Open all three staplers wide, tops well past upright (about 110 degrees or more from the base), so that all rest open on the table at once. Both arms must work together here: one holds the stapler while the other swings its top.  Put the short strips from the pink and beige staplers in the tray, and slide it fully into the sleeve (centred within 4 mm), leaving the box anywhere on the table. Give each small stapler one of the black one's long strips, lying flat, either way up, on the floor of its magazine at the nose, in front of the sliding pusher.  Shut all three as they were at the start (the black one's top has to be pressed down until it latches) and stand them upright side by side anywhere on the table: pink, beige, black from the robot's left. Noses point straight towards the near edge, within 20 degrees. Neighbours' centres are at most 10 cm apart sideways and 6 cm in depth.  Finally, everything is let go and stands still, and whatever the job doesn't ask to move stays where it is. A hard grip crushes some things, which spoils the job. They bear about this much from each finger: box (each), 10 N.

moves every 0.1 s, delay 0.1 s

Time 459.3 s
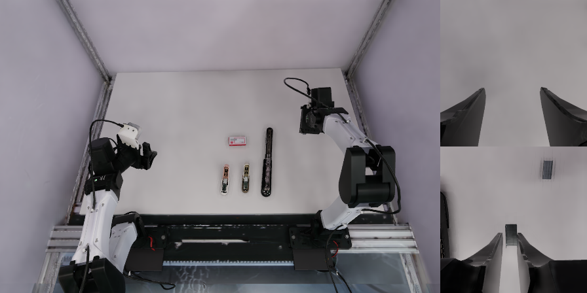C561 R571715386502584554600503491011 L429698360538543582591500458059

R477502468495504501500
R475502467496504501500
R469500465496503502500
R475499471498503501500
R476499471498503502500
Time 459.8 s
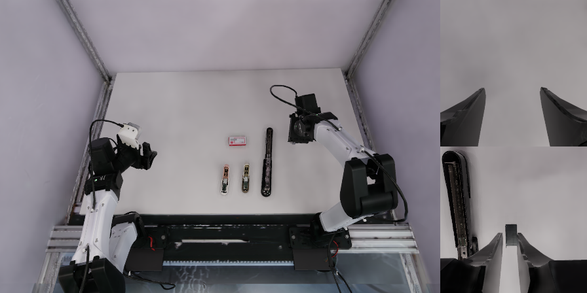C561 R560715375500588548599505491011 L429698360538543582591500458059

R477501470497504501500
R471502466496504501500
R477501472497503501500
R478501471497504501500
R479501470497505501500
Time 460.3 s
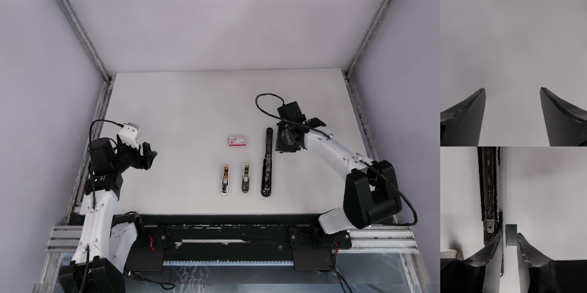C561 R548715366497589545599508491011 L429698360538543582591500458059

R473502465496504501500
R477502470497503501500
R479502471497504500500
R480502471497505500500
R474502467497504500500
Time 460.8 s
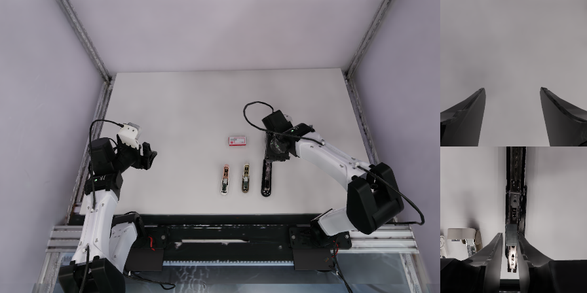C561 R537715356495591540599510490011 L429698360538543582591500458059

R480501472497504501500
R480501474498505501500
R479500475498505501500
R472500470498504501500
R479500478498503500500
